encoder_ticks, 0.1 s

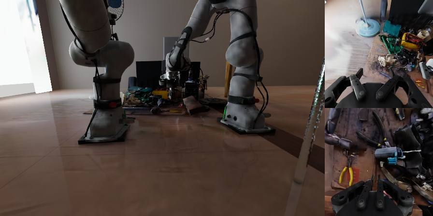R joints 33 10 6 -144 -3 154 -48, 360 -38 40, 0 0 -100, 100 -2 0, 15. L joints 3 -64 8 -159 4 124 7, 351 391 399, 51 0 -86, 1 -100 0, 90. Camera -664 160 245, 97 -12 -23, -12 -99 0
2422,2166,2111,408,2009,3796,1506,15,2086,1317,2139,243,2090,3461,2122,90

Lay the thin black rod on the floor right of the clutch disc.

2423,2182,2109,402,2004,3818,1512,15,2086,1317,2139,243,2090,3461,2122,90
